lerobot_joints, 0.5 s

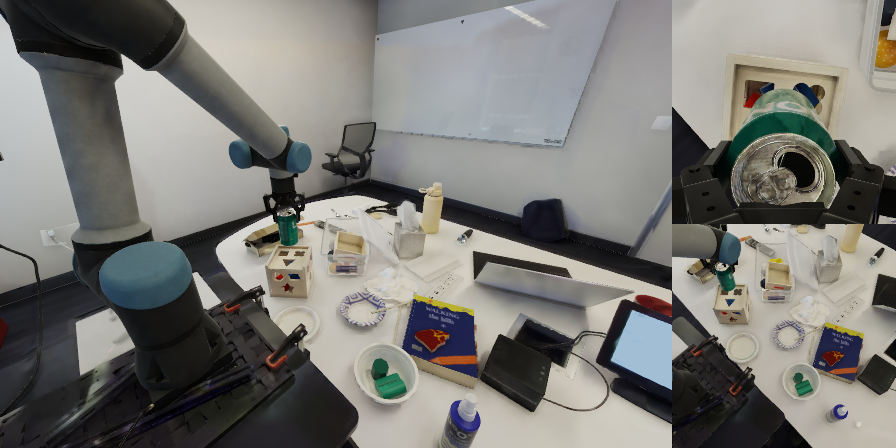R joints -168 -81 122 -132 -90 -35, 424 226 280, 0 0 -100, 74 -68 0, 62. Camera -24 -466 663, 63 63 -45, 70 -71 -2
{"j1.pos": -168.0, "j2.pos": -80.6, "j3.pos": 122.3, "j4.pos": -131.7, "j5.pos": -90.2, "j6.pos": -35.4, "grip.pos": 73}

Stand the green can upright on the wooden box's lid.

{"j1.pos": -169.1, "j2.pos": -83.6, "j3.pos": 124.8, "j4.pos": -131.1, "j5.pos": -90.2, "j6.pos": -35.3, "grip.pos": 73}
